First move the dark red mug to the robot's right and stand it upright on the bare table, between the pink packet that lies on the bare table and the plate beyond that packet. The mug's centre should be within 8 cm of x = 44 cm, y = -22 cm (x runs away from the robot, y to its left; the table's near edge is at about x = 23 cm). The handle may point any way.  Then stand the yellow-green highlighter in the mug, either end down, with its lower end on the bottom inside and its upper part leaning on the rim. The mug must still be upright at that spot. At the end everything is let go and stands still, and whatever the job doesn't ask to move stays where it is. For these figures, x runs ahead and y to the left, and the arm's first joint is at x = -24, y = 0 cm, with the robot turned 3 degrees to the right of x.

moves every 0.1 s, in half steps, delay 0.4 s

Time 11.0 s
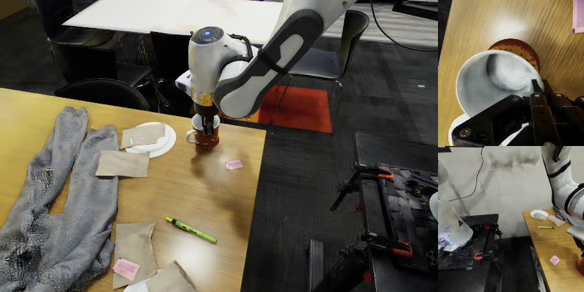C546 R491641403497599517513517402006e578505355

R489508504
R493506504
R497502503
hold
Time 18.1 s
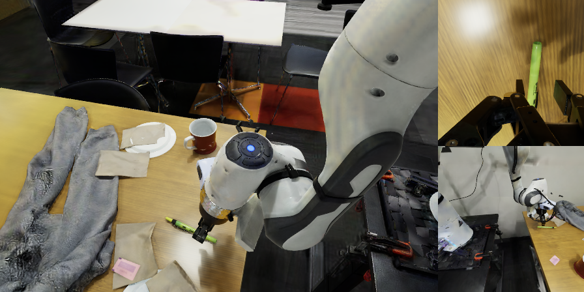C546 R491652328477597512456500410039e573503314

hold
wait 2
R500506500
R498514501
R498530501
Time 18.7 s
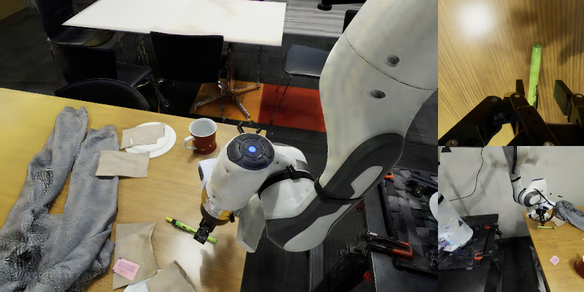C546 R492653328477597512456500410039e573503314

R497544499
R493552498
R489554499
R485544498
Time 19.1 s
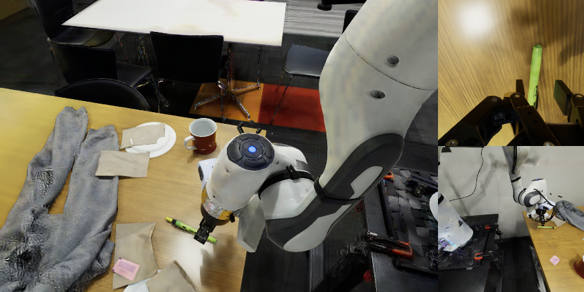C546 R492653328477597512456500410039e573503314

R485534498
R485522498
R485512498
R487508500
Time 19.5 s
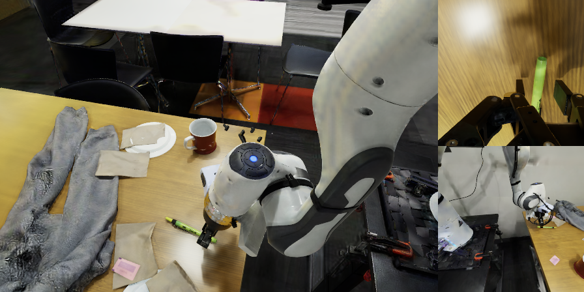C546 R493659328477597512456501410039e571507313

R487506500
R489506499
R489506499
R492506500
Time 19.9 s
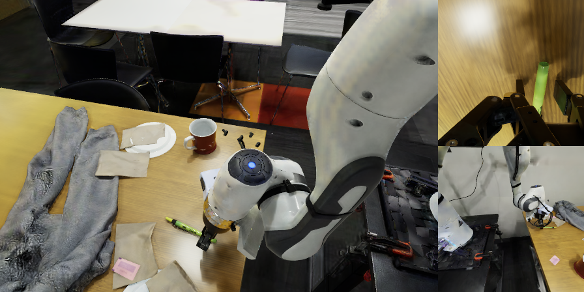C546 R493662328477597512457501410039e570510313

R496506501
R498504501
hold
hold
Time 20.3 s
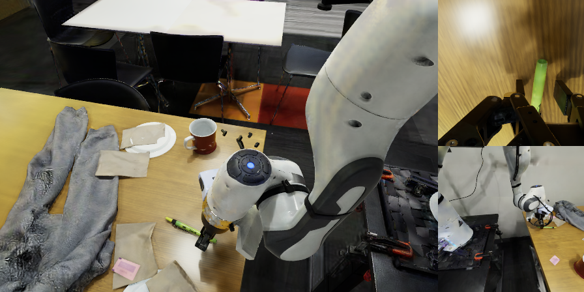C546 R492662327477596512457501410039e570510313

hold
hold
hold
hold
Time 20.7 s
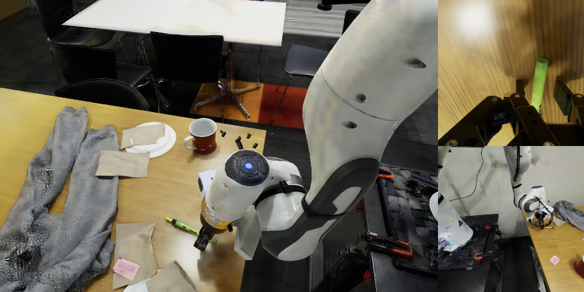C546 R491662328476597511456500410039e569511313

R503500501500498500461
R503500501500498500462
R503500501500498500465
R503500501500498500475
R503500501500498500485
R503500501500498500490
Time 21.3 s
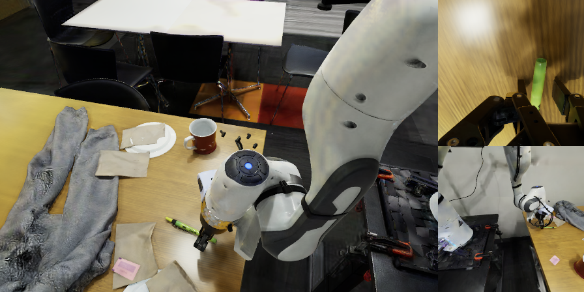C546 R491662327476597511456500410030e569511313

R503500501500498500490
R503500501500498500490
R505484509503494495490
R509468516504490492490
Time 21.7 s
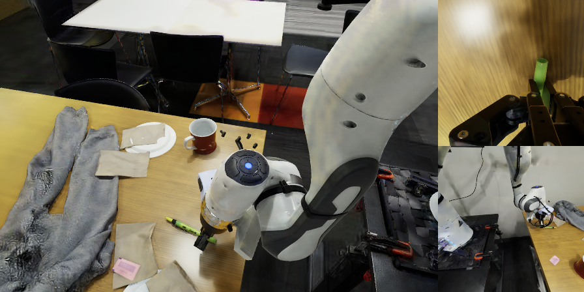C546 R491663328476597511456500410011e569511314

R515428535505480484490
R522390550509474474490
R527354567510466465490
R534330575512462463490
R539328586511456461490
R542336594512454459490
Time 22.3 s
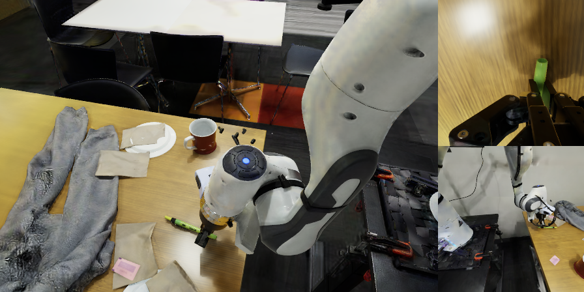C546 R491661329478597511461502408011e569510315

R541356607514450456490
R534374617515448454490
R524396631514446452490
R516414640514444452490
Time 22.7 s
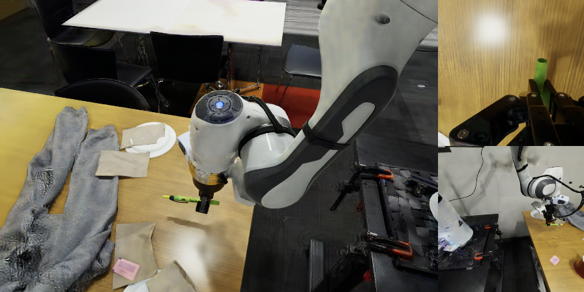C546 R492642341491599515480513403011e578496323

R506434649516444451490
R500450657516444451490
R491466660518444450490
R483476660518444450490
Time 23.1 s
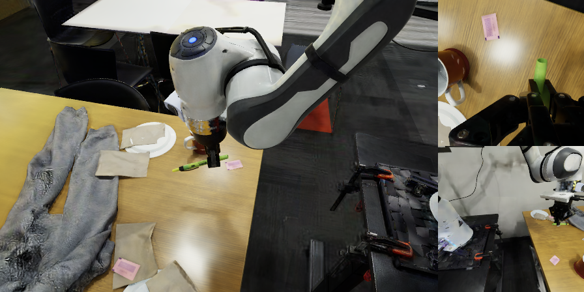C546 R499621363511597523515521403011e586487330

R475482656518442450490
R468484654518442450490
R465486643519446452490
R462486633519448454490
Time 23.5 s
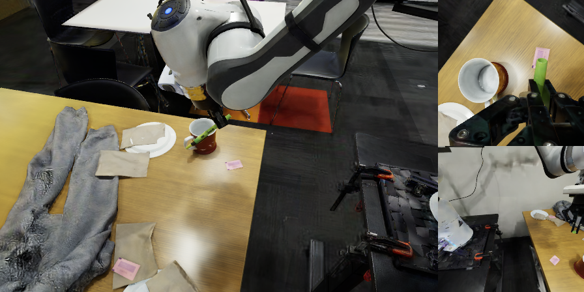C546 R501612384523591534544522413011e585489335

R461490610517456459490
R463492589514462464490
R467494563511472474490
R469494543511478480490
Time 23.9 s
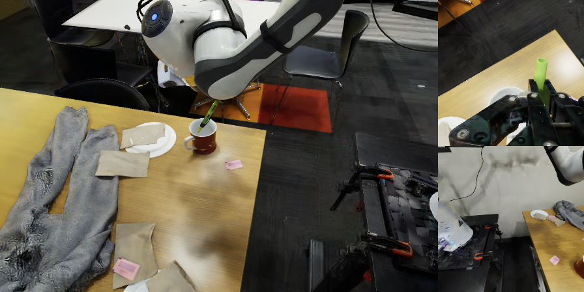C546 R501609408531581549572514432011e579497340

R475492522509488487490
R480492508506494494490
R483492499505498496490
R484492496
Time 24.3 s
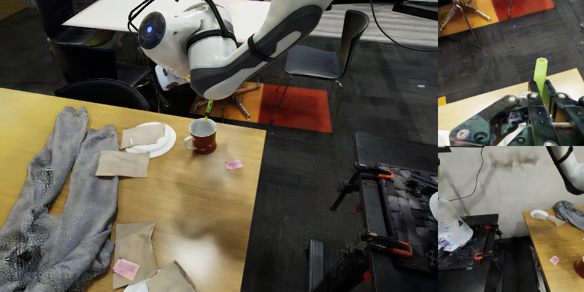C546 R498609425533572562587502451011e574505343

R486492496
R486494496
R487496493
R492498494
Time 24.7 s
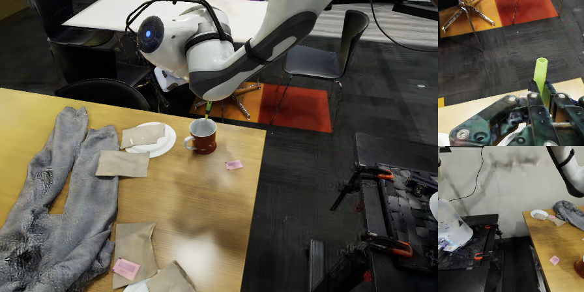C546 R497609428533570564589499455011e573507344

R494498495
hold
hold
hold
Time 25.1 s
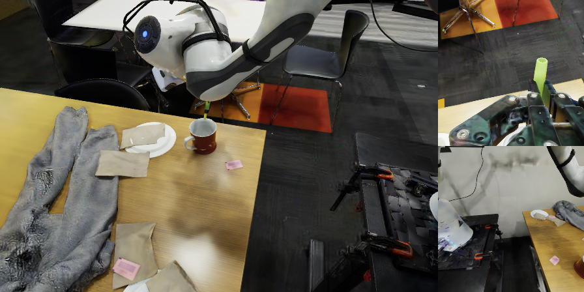C546 R496608428533569564589499455011e573508344

hold
hold
hold
R501502497
